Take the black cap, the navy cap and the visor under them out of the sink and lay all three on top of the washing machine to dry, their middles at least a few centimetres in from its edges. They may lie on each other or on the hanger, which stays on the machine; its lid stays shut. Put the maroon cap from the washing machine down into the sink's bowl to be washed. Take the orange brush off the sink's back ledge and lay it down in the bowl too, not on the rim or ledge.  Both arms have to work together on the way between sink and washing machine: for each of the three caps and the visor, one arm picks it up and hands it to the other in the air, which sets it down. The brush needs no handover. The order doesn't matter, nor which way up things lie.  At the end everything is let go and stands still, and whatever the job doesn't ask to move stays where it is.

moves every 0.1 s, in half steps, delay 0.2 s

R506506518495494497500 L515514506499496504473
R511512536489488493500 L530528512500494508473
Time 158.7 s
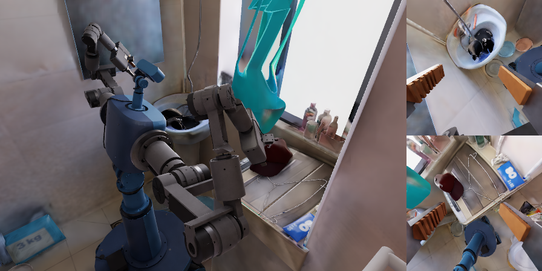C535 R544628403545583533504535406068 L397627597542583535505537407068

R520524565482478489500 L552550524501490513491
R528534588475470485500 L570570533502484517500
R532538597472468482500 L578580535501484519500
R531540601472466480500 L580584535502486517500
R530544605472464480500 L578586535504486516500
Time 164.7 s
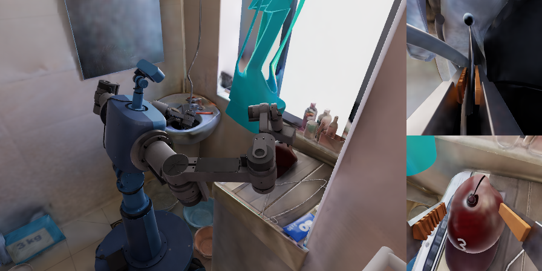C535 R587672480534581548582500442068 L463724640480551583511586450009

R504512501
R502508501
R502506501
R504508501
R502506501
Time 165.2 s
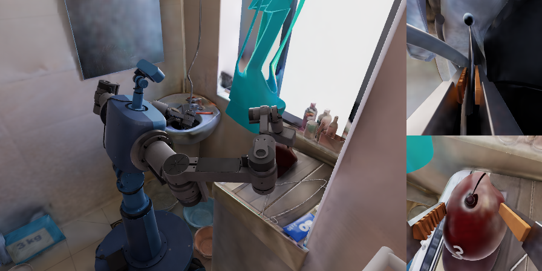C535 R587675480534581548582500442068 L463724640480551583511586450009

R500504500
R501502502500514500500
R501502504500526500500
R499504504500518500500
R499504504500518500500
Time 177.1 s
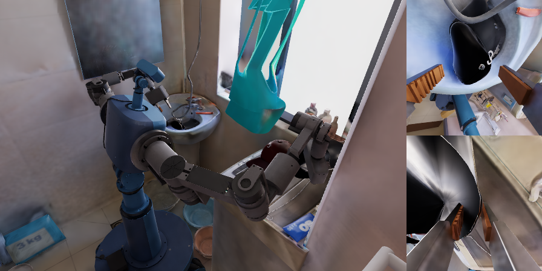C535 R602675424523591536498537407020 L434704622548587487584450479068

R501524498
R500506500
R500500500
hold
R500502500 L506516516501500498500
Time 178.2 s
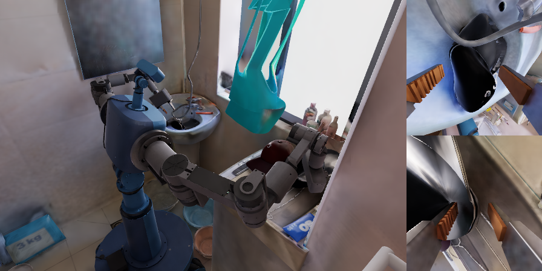C535 R602682424523591535498537407038 L441718638557581488578442478068

R491468487 L542572519497498487500
R486448490 L540564506495498486500
R483436493 L538556504496498484500
R482422514 L538540498496500482500
R479414532 L535526493494502482500
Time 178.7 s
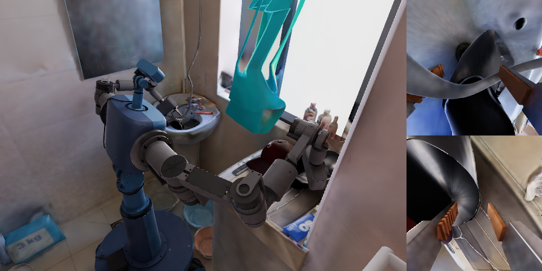C535 R599672421523591535498536407038 L452735645568573488570432479068

R483432533 L535520493494504482500
R488452524 L534518490494504484500
R493476513 L519510492496502491460
R499492504 L505502497499500498460
L502500501500498500460
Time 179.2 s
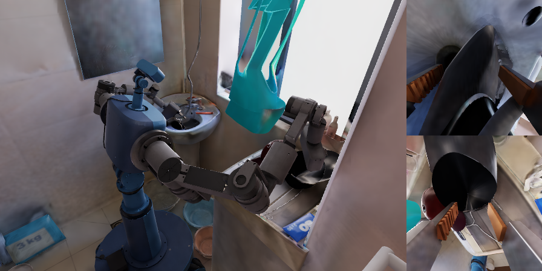C535 R596657427523591535498536407038 L460740643577562483559422480048

L502500501500498500460
L499500502500500500460
hold
L502498501496498499490
L502494501494496498490
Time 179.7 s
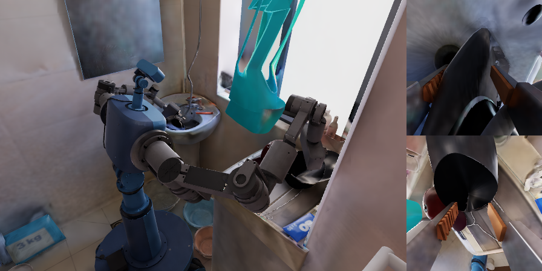C535 R596657427523591535498536407038 L460740643577562483558421480047

L502490499490492499490
L502486501488490499460
L502484501486490496460
L503486497486492496466
L497476495487492501470
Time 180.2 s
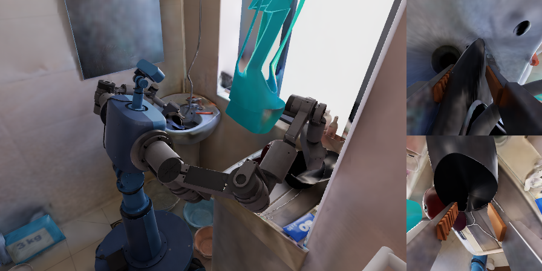C535 R596657427523591535498536407038 L460737644579559484558419492031

L491468494488492505473
L488460491488490507475
L487456488486488507479
L486458490488490505482
L487462493488490505484
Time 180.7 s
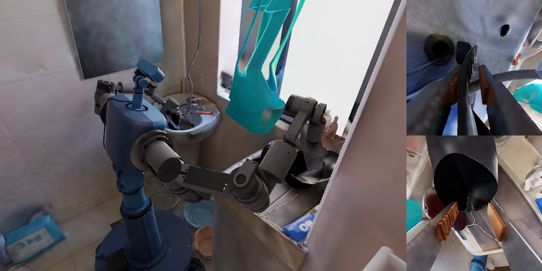C535 R596657427523591535498536407038 L458729641578560483562422509017

L495480497493494502484
L498494501500500500484
hold
hold
hold
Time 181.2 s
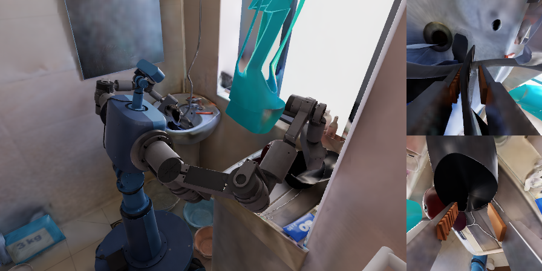C535 R596657427523591535498536407038 L457724640578561483563424514017

hold
L491480494
L484458490502502499490
R494502509500510506516 L474438481505506497490
R488502515501522511516 L468424473507508498490
R476502529499536518505 L466422466509510496490
R467504539500548525500 L467424460512510495490
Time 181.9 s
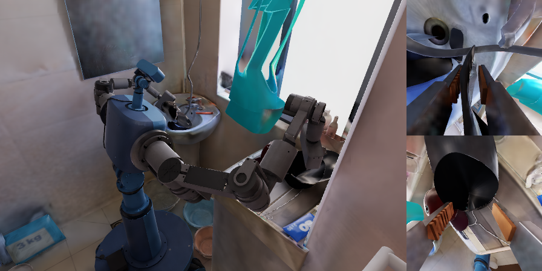C535 R594657430522592533483537409054 L451710635578560482562422509017

R463504546500552525500 L469428454514512495490
R461504546499554527500 L470432449518516496490
R461504546499554527500 L475436440522522493490
R461506546500554525500 L480440435527524493490
R459506547500556525500 L493446426530530489490
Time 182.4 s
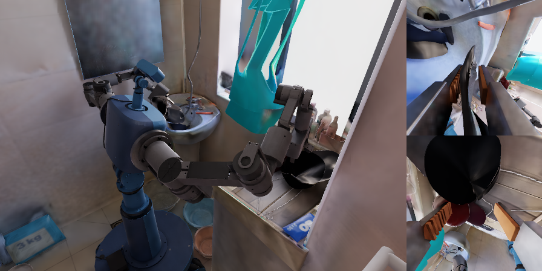C535 R585658440514596525436528428055 L444693622578559479559420489017

R459504547500556525500 L503452418533538484490
R459504547498556524500 L515460411535542478490
R459506547498556524500 L526466408535546476490
R459506547498554524500 L533472407533548476490
R459504545498554524500 L535476406532548473490
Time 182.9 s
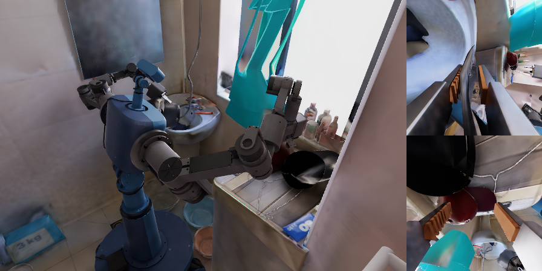C535 R573659454502598519402506480055 L447681597577554467529424442017

R459504547498556524500 L537480408530546473490
R459504547498556524500 L539482409530546473490
R459504547498556524500 L539484407530546471490
R461504548495556526500 L539486407531546469490
R461504548495556526500 L537486408531546469490
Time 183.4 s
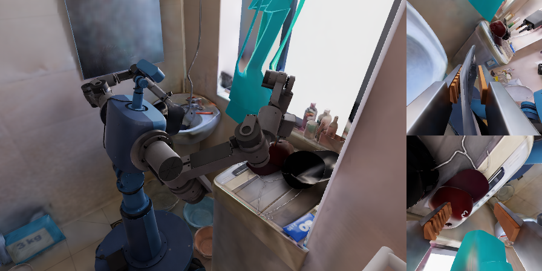C535 R564660464491598520406485530055 L457676575573547451483442420017

R461504548496556524500 L537488408531546469490
R461504548495554526500 L536490410531546469490
R461502548495554528500 L534490410530546466490
R462502550493556527500 L534492412530544466490
R462502550493556525500 L532494411530542466490
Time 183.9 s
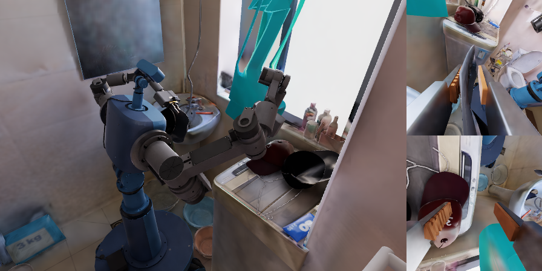C535 R553661477478595524441468574055 L466673551561544434435480427017

R462502550493554527500 L531494413530544464490
R464500549490554528500 L531494413530544464490
R464500550490554528500 L531496413531542463490
R463500552490552528500 L529496413531542463490
R463500552490552528500 L529496413531542463490
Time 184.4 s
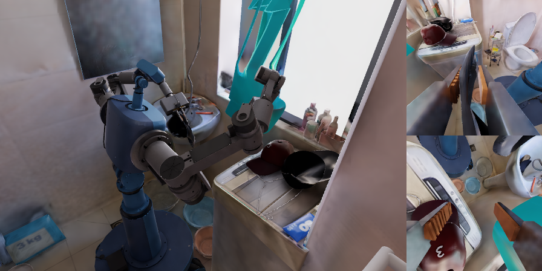C535 R543661492468589531504468595055 L476671525546546424411528463017

R463500554488552528500 L529498413529542460490
R464500557488552530500 L527498412529542460490
R464500559488554530500 L527498412529542462490
R464500559488552528500 L526498416529540462490
R465500561488548528500 L526500418529538462490
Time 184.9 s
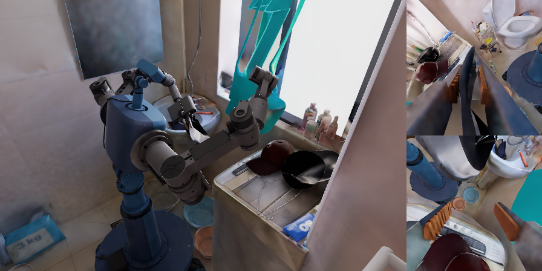C535 R533661507462583541558487580055 L483670503534553422424564510017

R473502549490536522500 L519500437522530471490
R480502536494524515500 L512500456514522479490
R489500518497512505500 L508498479507510489490
R497500505 L502500494
hold
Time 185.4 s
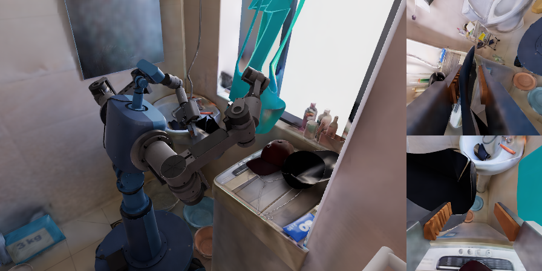C535 R528661516461581545577502564055 L487670491529557423442574533017

hold
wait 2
R492516508502500501500
R483532516
R475552524503500503500
R469566533505502503500
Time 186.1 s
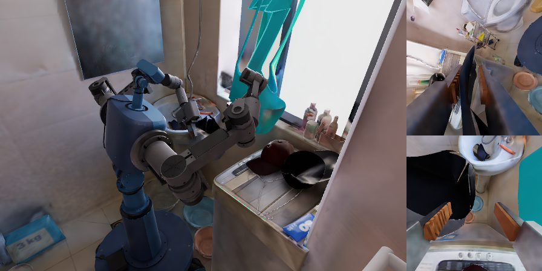C535 R526664518461580545577501564055 L487670491529558424442574534017

R469562531
R474552526
R479542524
R482536522
R489520511500500500460
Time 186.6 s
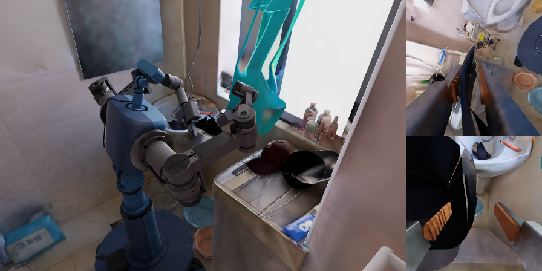C535 R519678526461579548578501563055 L487670491529558424442574534017

R495506503500500500460
R500500500500500500470
R500500500500500500481
R500500500500500500488
R500500500500500500489
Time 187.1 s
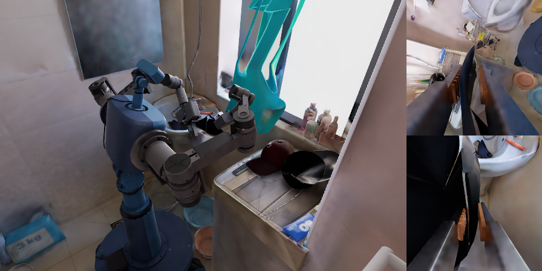C535 R517681527461579548577500564013 L487670491529557424442574533017

R500500500500500500489
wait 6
L500500500500500500525
L500500500500500500525
L498500499499500502511
hold
hold
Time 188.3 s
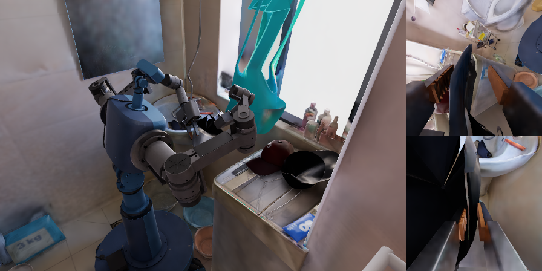C535 R517681527461579548577500564012 L487670491529557424442574534041

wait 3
L493488517
L487476532
R511494482499496496490 L480458561500498500493
R522488464498494491490 L469446585500498500493
R543478437497490487490 L465468602505494503500
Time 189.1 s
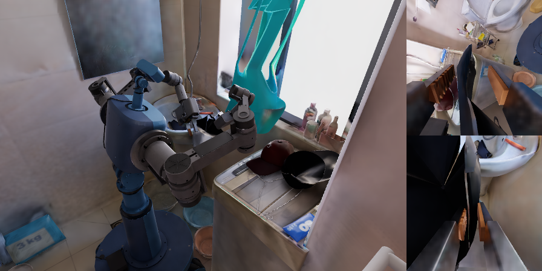C535 R518681526461579547576500565012 L485665498530557424442574533037

R556472413497486481490 L462492612508492508500
R563468403497486479490 L462514614512490509500
R565466401496484476490 L464528613513488512500
R566464399496486476490 L465538611513486512500
R564466399498486477490 L465544609515484512500
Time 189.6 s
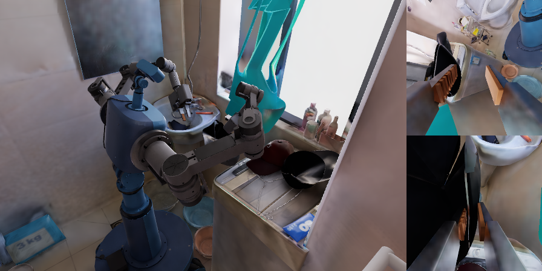C535 R532674504470587539566489574012 L475664527530566431434567535035

R566466399498486477490 L463550608515484512500
R564466397498486477490 L464552606515484512500
R562468397498488475490 L464552606515484512500
R564470397498488475490 L464552606515484512500
R564472397498488475490 L462554604517482513500
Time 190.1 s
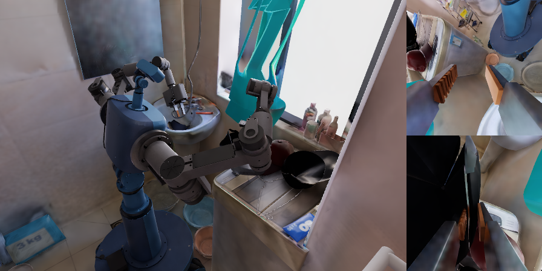C535 R550665474486593534549477584012 L464679559531580448421552533035

R562474397498490475490 L462554604517482513500
R563482395498490475490 L462554604515482512500
R563490393498490475490 L460554603515482512500
R554518407499492481490 L460554603517482513500
R545544423500494485490 L460554603517480513500
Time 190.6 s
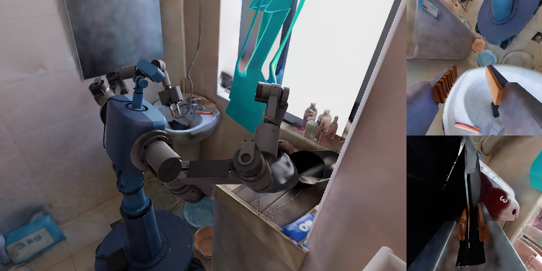C535 R566661447505595531533469589012 L454693586528590466411537526035

R529564452500498492490 L458554605517480513500
R517574474 L456554604517482513500
R507562487 L456552602518482511500
R503546495 L456552602518480511500
R501524498 L458552598518480511500
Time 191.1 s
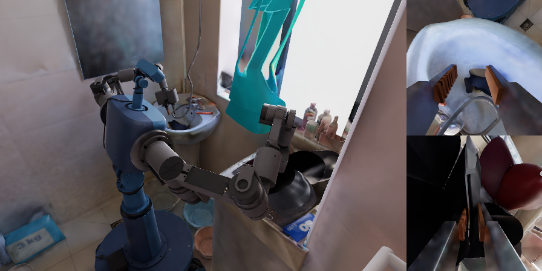C535 R572675437509594532530467590012 L444706611522596484404524517035

R501508498 L459550595518482511500
L469536572514488508500
L479524548509492506500
L490512524503496503500
L497504505
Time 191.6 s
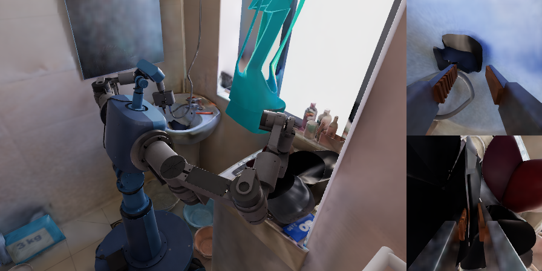C535 R572678437509594532530467590012 L434717633515599500401515505035

hold
hold
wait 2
R500504500 L503524497502500501500
R500508500 L506546493503502503500
R500506500500500500531 L509568490503504503500
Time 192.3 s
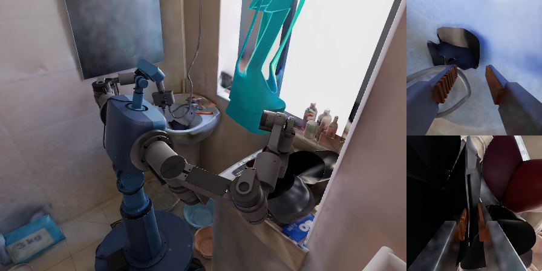C535 R572678437509594532530467590012 L434721633514599502401514505035

R500502500500500500531 L511580489503504503500
R500500500500500500513 L504572493
L501560496
R500482494 L500552500
R497464489 L500546500
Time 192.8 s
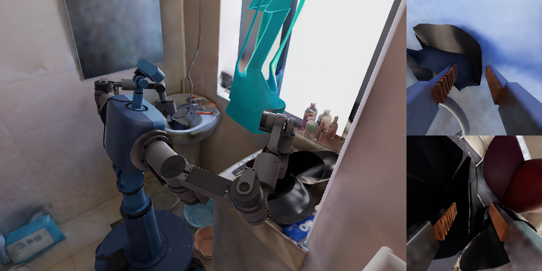C535 R572679437509594531530467590042 L436738631513599503401512508035

R494446490 L500526500500502500465
R493434496 L501506498500502500465
R488422515 L500500500500500500481
R483414535 L500500500500500500482
R484430531 L502496501500500494482
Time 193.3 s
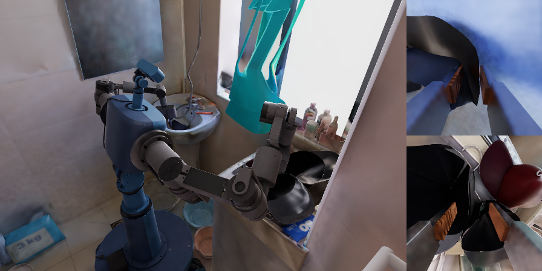C535 R570665436509595531530467590042 L436743631513599503401512508019

R488452524 L503492503501498488490
R495476511 L503488503501498488490
R499494504 L501486502501500490483
L500462500499500487485
L498442499500498484485
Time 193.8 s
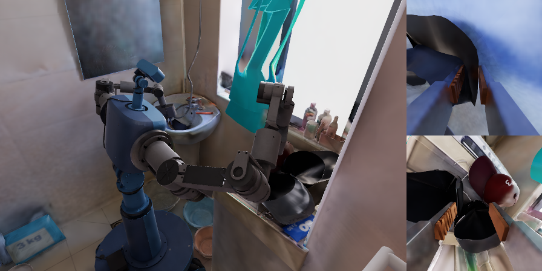C535 R568654441509595531529467590042 L437739632522597504403522508014

L496442499500498484488
L496448499500498485491
L498470499500500492493
L498492501501500498493
L500500500500500500493
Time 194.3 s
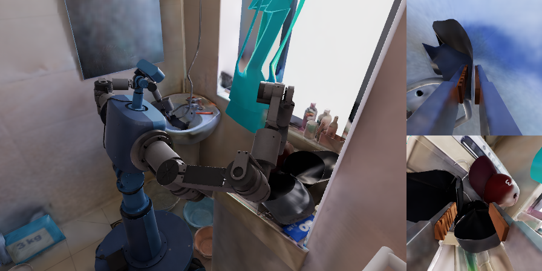C535 R568654441509595531529467590042 L436728631533594504406532507008

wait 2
L502484486498496499493
L504468470498492499493
L506444446496486499493
L509424428494480498493
L511414420494480498493
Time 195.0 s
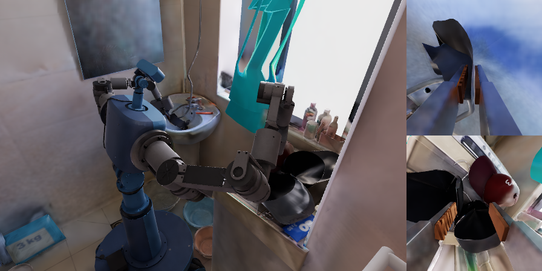C535 R568654441509595531529467590042 L437721624533594504406533499008

L514412415494482500493
L527418412488490499493
L539426409484498498493
L546442403484508498493
L552454396486516496493
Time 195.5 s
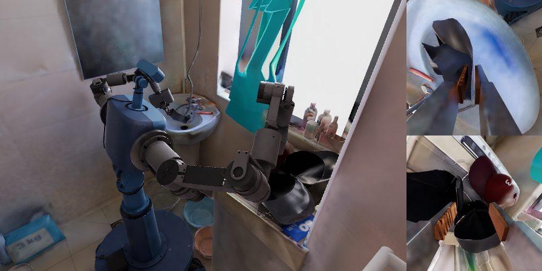C535 R568654441509595531529467590042 L443700601534594499407533483008

R489502511503490505505 L553466392487520494493
R479506525504480507505 L554474388487522493493
R463512546507466512500 L555482386490524491493
R451518561510454517500 L552486388492526490493
R444520570514450518500 L551488385492526490493
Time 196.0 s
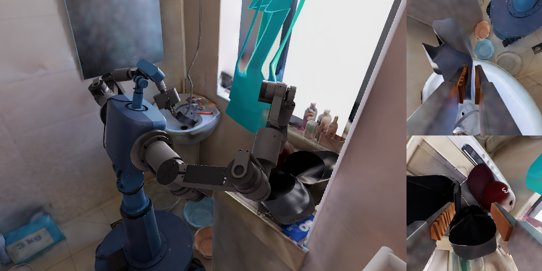C535 R563655447499594535517465592046 L457691573537591481407537495008

R439520573516448519500 L549490385491526487493
R437522572516446519500 L547492384491526485493
R436522572516446517500 L547494384493526486493
R433522573518448517500 L544494381494524484493
R431524573520448518500 L542492379492524481493
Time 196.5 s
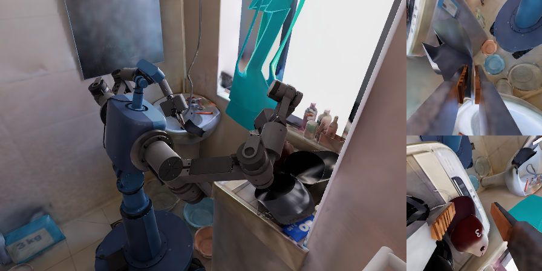C535 R546661468462584539474450582046 L472688539542583464415550516008

R432524571521450516500 L537492382493524478493
R433524567521452516500 L532492386492524477493
R447518550515464512500 L521494414492518481493
R462514533510476509500 L512496439495512486493
R481506516505488503500 L506498470498506491493
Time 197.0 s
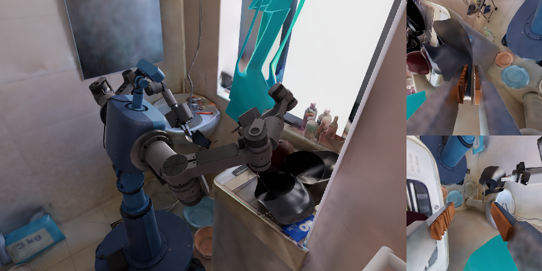C535 R531666483438572532453433558046 L480686513548573451429565526008

R495502505 L500500492
hold
hold
hold
R486514507
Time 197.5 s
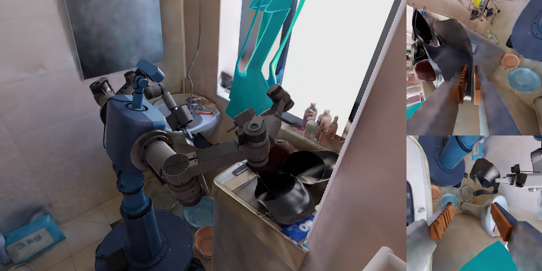C535 R529667485435570531451431554046 L481686509550570449432568527008

R472528513501502502500
R458546520
R445560527499504502500
R450554524
R460544518
R466538518
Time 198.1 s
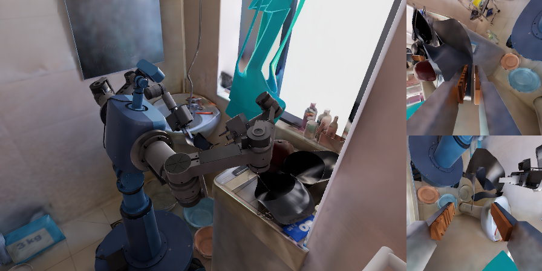C535 R517679491435569532453431554046 L481686509550570449432568527008

R469532515
R483518508499500502460
R496506501499500502460
R500500500500500500479
R500500500500500500494
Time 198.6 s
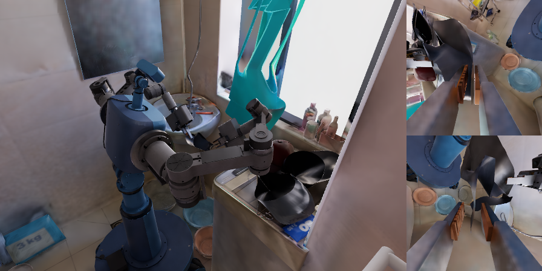C535 R512684494435568532454430555006 L481686509550570449432568527008

hold
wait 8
L500500500500500500524
L500500500500500500524
L500500500500500500508
hold
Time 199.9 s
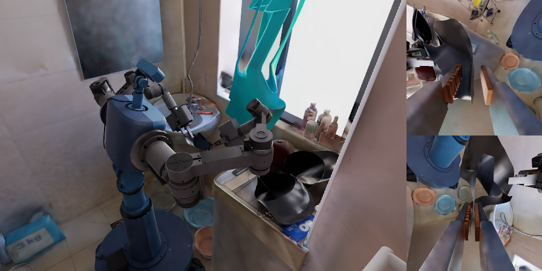C535 R512684494435568532454430555005 L481686509550570449432568527031

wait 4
L491484510
L480470522
R510490484498506499496 L468448543501498504510
R523482467496512499496 L461432562500496506510
R542466441493524496496 L483446589496482515500
